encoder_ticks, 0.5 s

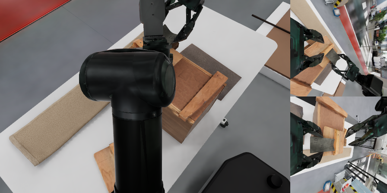R joints -67 -37 57 -86 -18 30 66, 564 -55 250, 10 68 -73, 99 2 16, 64. L joints -52 33 -25 -112 87 85 29, 533 63 293, 56 -49 -67, -67 -75 -2, 47. Camera 234 389 780, 36 -38 -85, -73 -68 0
1286,1623,2692,1067,1840,2392,2803,64,1456,2426,1764,768,3033,3010,2378,47

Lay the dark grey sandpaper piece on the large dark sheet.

1289,1532,2651,1005,1788,2442,2830,53,1436,2461,1719,768,3057,2966,2380,48
